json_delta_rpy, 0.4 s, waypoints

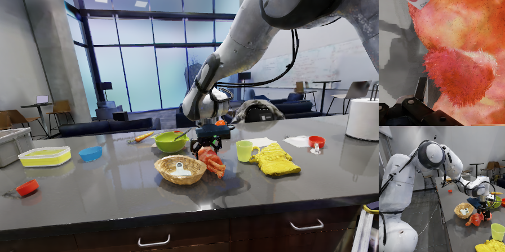R 605 -102 27, 0 1 -100, 53 85 1, 84. Camera 107 413 387, 74 -62 -26, -66 -75 -7

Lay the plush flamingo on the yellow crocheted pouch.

{"arm": {"position": {"x": 0.0, "y": 0.5, "z": 0.0}, "rotation": {"roll": -0.8, "pitch": 0.1, "yaw": 0.3}, "grip": 0.36}}
